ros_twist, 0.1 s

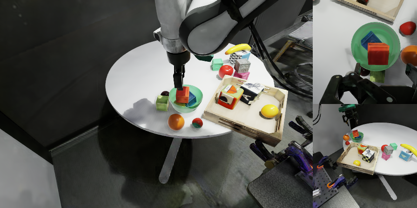R 580 259 184, 11 -20 -97, -77 61 -21, 88. Camera 180 537 559, 65 -26 -72, -45 -89 -8

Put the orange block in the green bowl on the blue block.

finished: true
